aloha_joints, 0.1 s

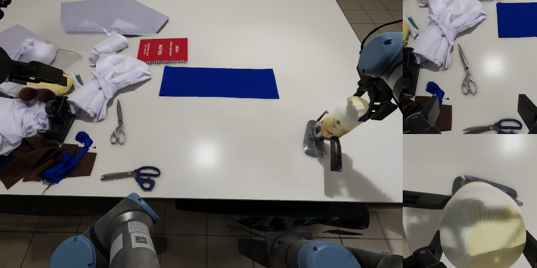R joints -98 -87 -104 -80 90 -93, 436 -504 258, -2 1 -100, 99 -11 -2, 84. L joints -45 -53 -110 -84 70 40, 375 362 444, 51 2 -86, -1 -100 -3, 87. Camera 68 -7 765, 47 2 -88, 2 -100 -1
[-0.791, -0.917, -1.921, -1.462, 1.224, 0.706, 1.00, -1.712, -1.522, -1.818, -1.391, 1.576, -1.618, 0.95]

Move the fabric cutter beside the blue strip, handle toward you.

[-0.791, -0.917, -1.921, -1.462, 1.224, 0.706, 1.00, -1.710, -1.522, -1.822, -1.378, 1.577, -1.617, 0.49]
